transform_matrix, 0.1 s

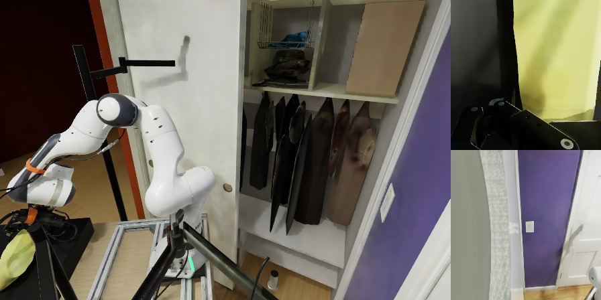R -635 80 35, -51 -32 -80, -77 -25 58, 88. Camera 60 -637 747, 12 89 -44, 99 -13 0
matrix: 0.383 -0.773 -0.506 -0.635 -0.916 -0.247 -0.316 0.080 0.120 0.585 -0.803 0.035; gripper: 0.088

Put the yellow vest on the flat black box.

matrix: 0.382 -0.776 -0.501 -0.609 -0.915 -0.245 -0.320 0.093 0.126 0.581 -0.804 0.080
